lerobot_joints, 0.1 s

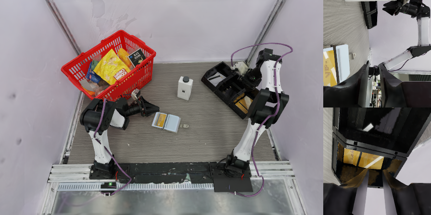R joints -19 121 115 -72 -11 -72, 420 -453 137, 26 12 -96, 79 -59 14, 25. L joints -14 114 32 75 55 -83, 316 63 106, 36 -93 -6, 0 -7 100, 19. Camera -171 10 952, 50 2 -86, -1 -100 -3
{"right_j1.pos": -19.4, "right_j2.pos": 120.6, "right_j3.pos": 114.7, "right_j4.pos": -72.2, "right_j5.pos": -11.3, "right_j6.pos": -72.3, "right_grip.pos": 29, "left_j1.pos": -13.8, "left_j2.pos": 113.9, "left_j3.pos": 32.5, "left_j4.pos": 74.9, "left_j5.pos": 54.6, "left_j6.pos": -82.7, "left_grip.pos": 22}

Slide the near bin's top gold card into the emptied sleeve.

{"right_j1.pos": -22.6, "right_j2.pos": 117.8, "right_j3.pos": 112.7, "right_j4.pos": -75.0, "right_j5.pos": -12.9, "right_j6.pos": -66.6, "right_grip.pos": 30, "left_j1.pos": -13.8, "left_j2.pos": 113.9, "left_j3.pos": 32.5, "left_j4.pos": 74.9, "left_j5.pos": 54.6, "left_j6.pos": -82.7, "left_grip.pos": 22}
